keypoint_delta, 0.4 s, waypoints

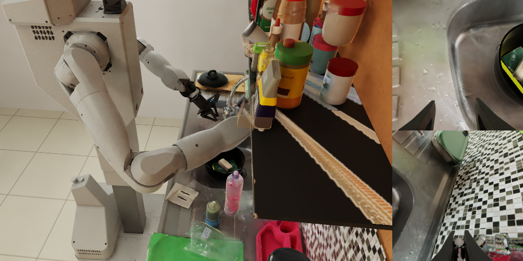R 278 855 1089, 35 46 82, 64 -75 15, 12. L 102 1057 1332, 69 69 -21, -28 -1 -96, 40. Base. Head 0 52. Camera 1144, 0 65 76, 100 0 0

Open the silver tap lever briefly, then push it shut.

R501494491508481508510495495 L500500500499500495501500504 B500500502
